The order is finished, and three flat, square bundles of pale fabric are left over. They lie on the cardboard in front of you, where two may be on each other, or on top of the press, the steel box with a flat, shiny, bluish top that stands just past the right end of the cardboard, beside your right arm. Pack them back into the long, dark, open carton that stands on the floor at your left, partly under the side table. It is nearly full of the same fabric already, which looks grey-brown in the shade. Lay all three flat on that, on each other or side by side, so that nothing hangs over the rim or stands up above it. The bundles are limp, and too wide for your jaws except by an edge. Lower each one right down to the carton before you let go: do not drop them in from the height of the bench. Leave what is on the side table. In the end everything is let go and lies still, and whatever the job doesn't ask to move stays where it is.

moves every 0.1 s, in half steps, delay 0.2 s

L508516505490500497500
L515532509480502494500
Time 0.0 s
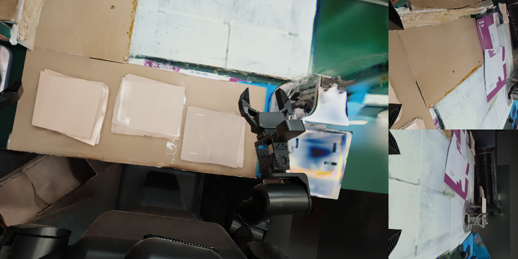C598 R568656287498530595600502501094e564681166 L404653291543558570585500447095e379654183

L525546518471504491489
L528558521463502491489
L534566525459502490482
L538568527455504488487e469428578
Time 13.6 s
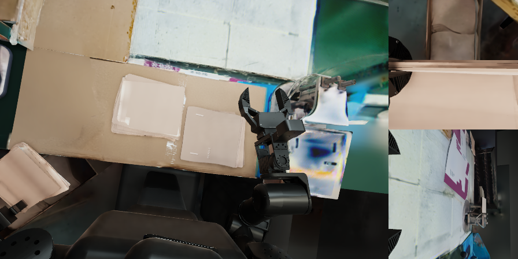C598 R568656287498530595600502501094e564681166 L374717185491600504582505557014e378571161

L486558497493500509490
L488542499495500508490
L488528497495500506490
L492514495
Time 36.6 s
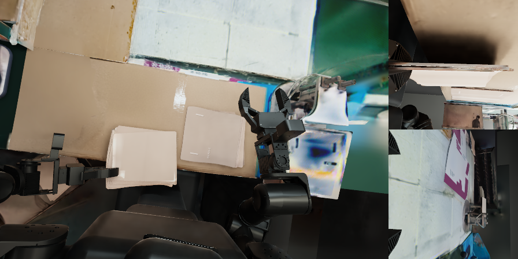C598 R568656287498530595600502501094e564681166 L457693216590544497544410498007e369586206

L459412504499490510494
L453400506499488512494
L444398501499486516494
L440398497499486516494
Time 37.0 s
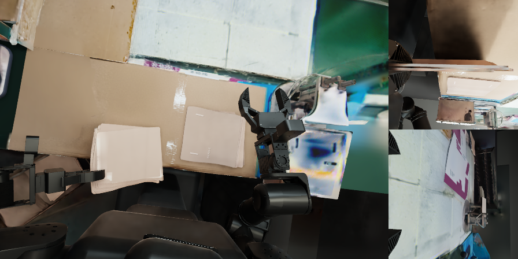C598 R568656287498530595600502501094e564681166 L450678217587549502549413502007e380565203

L431414486498484518494
L424432477498482520494
L415450464496478522494
L406462456496478524494e571476424
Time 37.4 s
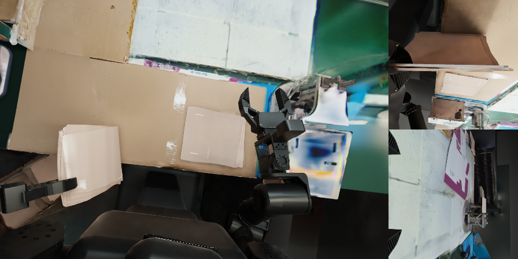C598 R568656287498530595600502501094e564681166 L435656214579560511559420510007e406540189

L399480443494476524494e547492424
L395492439496476526494
L399512437494476528494
L401528439492476527494
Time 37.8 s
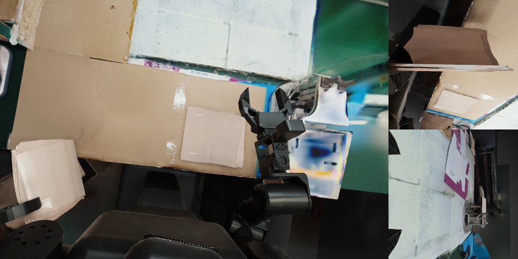C598 R568656287498530595600502501094e564681166 L415652202565573519570432523007e418536177

L414546446490478527494
L424560455488480527494
L440576469488482527494
L448590477488484527494
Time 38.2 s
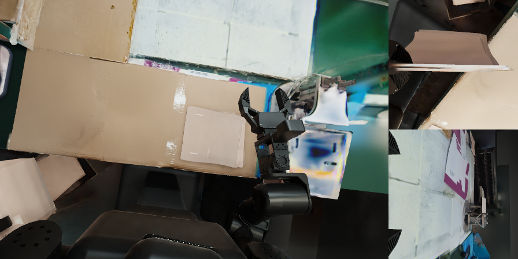C598 R568656287498530595600502501094e564681166 L396661190544587521578451540007e415538172

L463608489486488527494e422530519
L470622497484490527494e406544524
L478626496482492525494
L476626498484494525494
